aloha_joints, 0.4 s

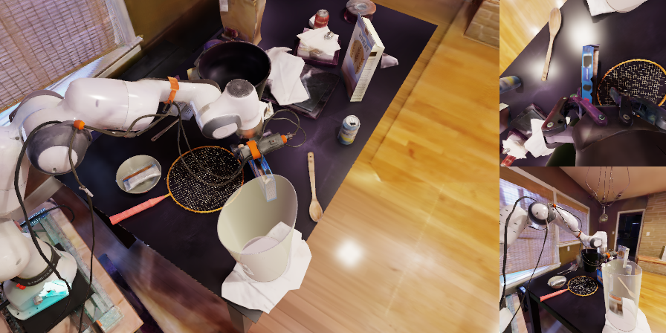R joints -1 36 -17 -89 12 132 -88, 712 -185 178, 13 -5 -99, -92 37 -14, 72. Camera 236 -654 1174, 37 38 -85, 72 -69 0
[-0.012, 0.634, -0.293, -1.561, 0.203, 2.310, -1.536, 0.81]

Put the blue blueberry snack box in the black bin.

[-0.045, 0.742, -0.284, -1.383, 0.215, 2.190, -1.537, 0.81]
